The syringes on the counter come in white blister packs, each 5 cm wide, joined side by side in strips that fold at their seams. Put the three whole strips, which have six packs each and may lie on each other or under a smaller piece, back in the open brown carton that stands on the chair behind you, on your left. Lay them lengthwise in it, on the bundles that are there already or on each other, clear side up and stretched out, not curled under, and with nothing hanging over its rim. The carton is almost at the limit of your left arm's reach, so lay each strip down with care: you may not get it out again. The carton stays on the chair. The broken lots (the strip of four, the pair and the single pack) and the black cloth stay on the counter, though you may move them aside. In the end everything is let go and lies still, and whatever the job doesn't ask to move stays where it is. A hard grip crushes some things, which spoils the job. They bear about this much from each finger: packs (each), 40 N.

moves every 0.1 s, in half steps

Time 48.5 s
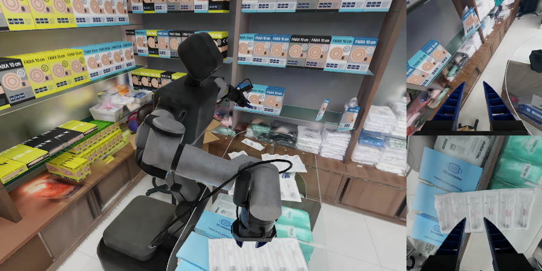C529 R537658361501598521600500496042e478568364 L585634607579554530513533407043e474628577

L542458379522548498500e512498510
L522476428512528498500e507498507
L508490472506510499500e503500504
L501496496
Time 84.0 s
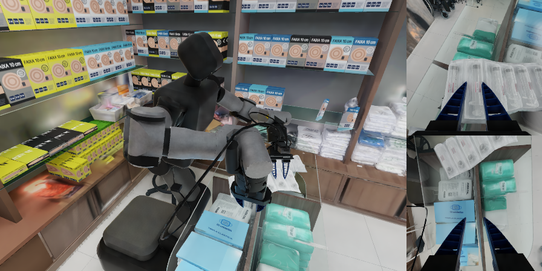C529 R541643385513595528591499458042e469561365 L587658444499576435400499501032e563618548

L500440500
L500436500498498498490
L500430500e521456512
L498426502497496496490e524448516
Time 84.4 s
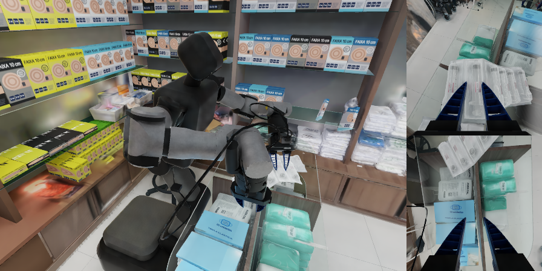C529 R541643385513595528591499458042e469561365 L586646445500575434400499499032e566612549

L499420504497496496490
L495420505497496496490
L497416505495494497490
L495412505495494497490e517438515
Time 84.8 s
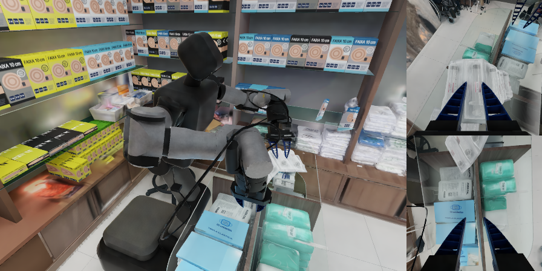C529 R541643385513595528591499458042e469561365 L585631446503574433400499495032e569604550

L495412505496494499490e517428515
L495412505497496496490
L493414506497496496490
L495410505495494497490
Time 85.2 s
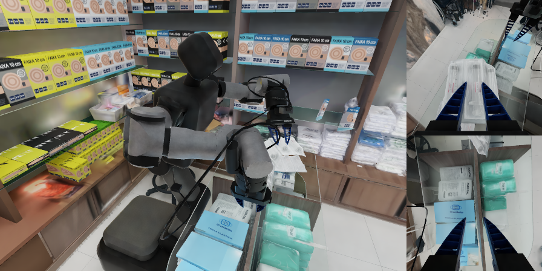C529 R541643385513595528591499458042e469561365 L583615447506573432400499491032e572592552

L495414505496494499490e505426513
L493416506496496499490e501418516
L501448504
L502480500
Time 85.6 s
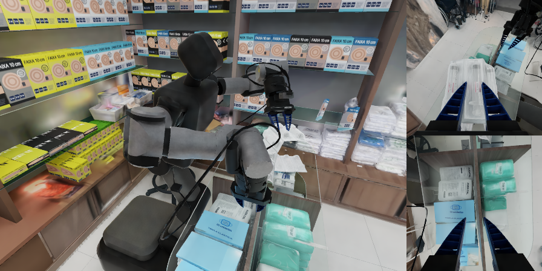C529 R541643385513595528591499458042e469561365 L582602448508572431401500488032e572581554

hold
L502496500
L502496500
L502496500
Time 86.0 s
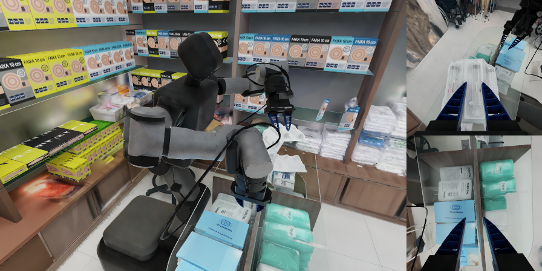C529 R541643385513595528591499458042e469561365 L582603448508572431401500488032e572581554

hold
hold
hold
hold
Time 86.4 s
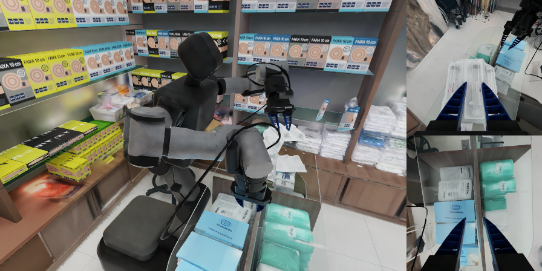C529 R541643385513595528591499458042e469561365 L582602448508572431401500488032e572581554

hold
hold
hold
hold
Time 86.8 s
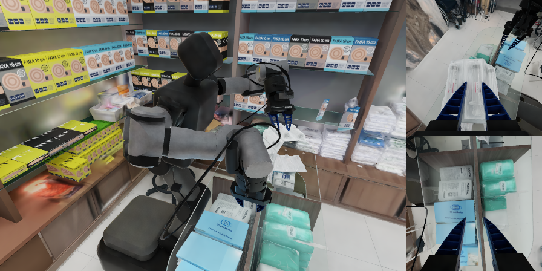C529 R541643385513595528591499458042e469561365 L582602448508572431401500488032e572581554

hold
hold
hold
hold
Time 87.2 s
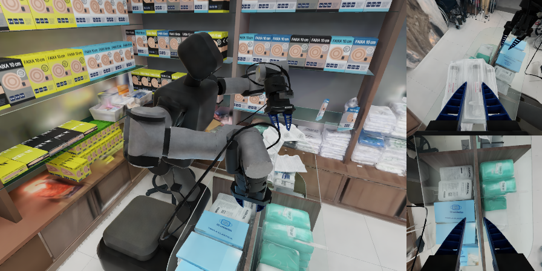C529 R541643385513595528591499458042e469561365 L582602448508572431401499488032e572581554

hold
L502498502e500500502
L509498506498498500490e499506506
L519496514495494503490e497514513
L530496525493492506490e492524522
L541494532491488506490e490530529
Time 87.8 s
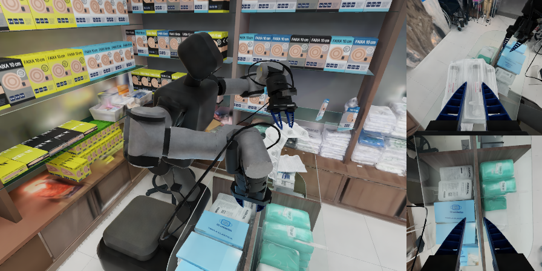C529 R541643385513595528591499458042e469561365 L586600451509569428401497484032e571584557

L550494545489486506490e487534535
L559494557487484507490e480538543
L568498572487480507490e475540546
L573502585487476507490e470542551
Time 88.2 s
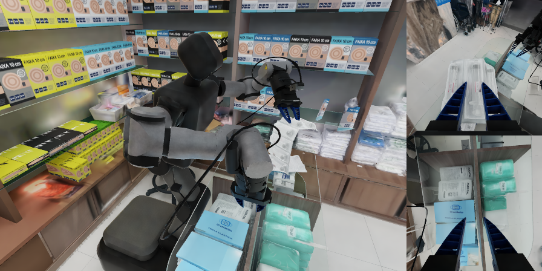C529 R541643385513595528591499458042e469561365 L599599463516562423404491473032e567592566

L578504600489474506490e464540554
L580508618491472506490e457536558
L577512633491470504490e449534562
L571514647494468501490e444530563
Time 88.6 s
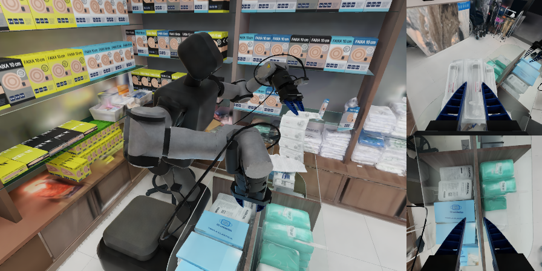C529 R541643385513595528591499458042e469561365 L614599488529557423411486456032e558598577

L563516658496466501490e439522562
L553514669500464500490e433514561
L541512677504464497490e431506559
L529506680507466494490e430498555
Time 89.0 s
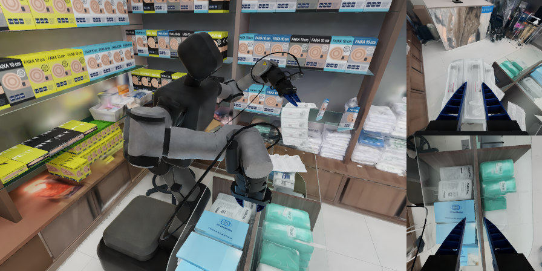C529 R541643385513595528591499458042e469561365 L625601522548556433424488436032e545601589

L516502678509468496490e429490550
L503494673511470496490e432482545
L493486663515472493490e433476540
L485480652517474492490e436472536
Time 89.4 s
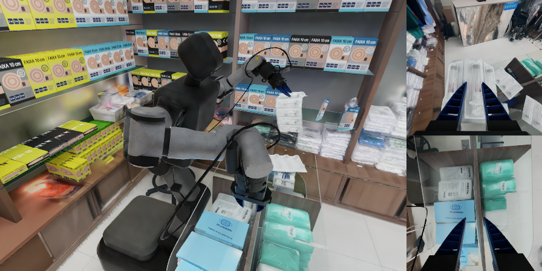C529 R541643385513595528591499458042e469561365 L625598555564558449439498421032e531597598

L478474639519478494490e443466530
L475468626519480494490e448462525
L471462608519482494490e453462520
L472462592518486496490e458464515
